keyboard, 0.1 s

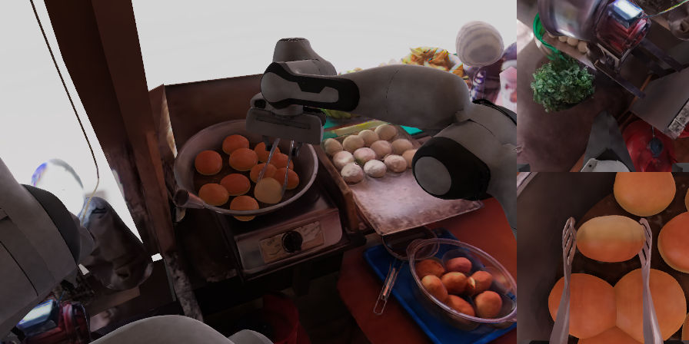R 62 751 912, -6 97 -25, -94 2 33, 58. L -307 576 342, 1 100 0, 50 0 87, 78. Camera 983, 0 67 74, 100 0 0

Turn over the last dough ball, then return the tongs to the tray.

R> f1 x1
